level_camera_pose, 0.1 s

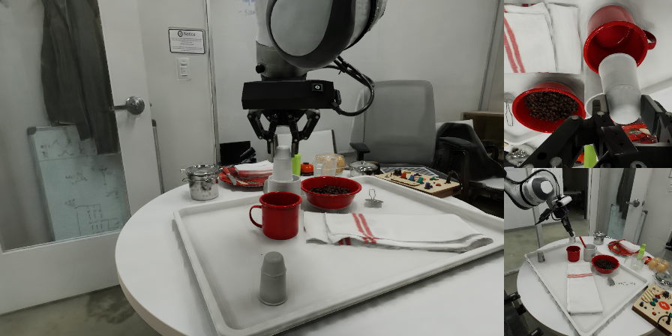R 59 116 570, 4 91 41, -99 -2 14, 34. Camera 310, -1 26 97, 100 3 0
R515529393504591541401498514034

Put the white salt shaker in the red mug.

R514531396507591540402500517000
